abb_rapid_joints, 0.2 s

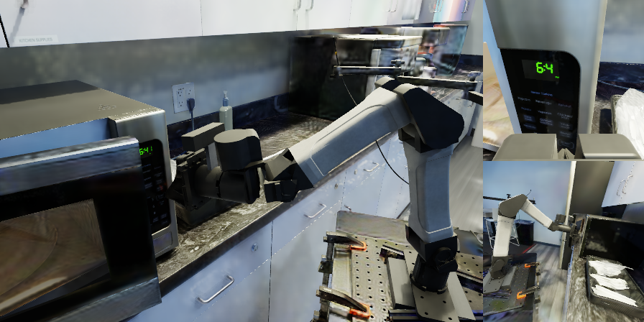R joints 22 106 70 27 35 6, 529 116 177, 97 -22 -12, -22 -97 -2, 0. Camera 227 605 503, 27 -87 -41, -96 -29 -1
MoveAbsJ [22.1,105.5,70.4,26.5,34.5,6.3], vmax, fine, tool0;
g_MoveTo 0.0;

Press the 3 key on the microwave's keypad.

MoveAbsJ [22.5,107.3,70.9,25.4,35.0,6.0], vmax, fine, tool0;
